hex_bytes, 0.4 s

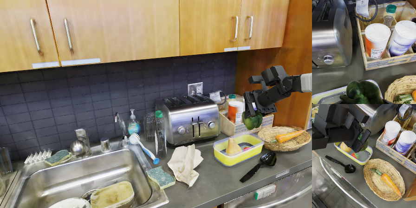R 415 342 744, -18 61 77, 98 4 19, 65. Camera 532, -2 33 94, 100 6 0

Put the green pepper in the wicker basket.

7DCA637D66A18068F841C
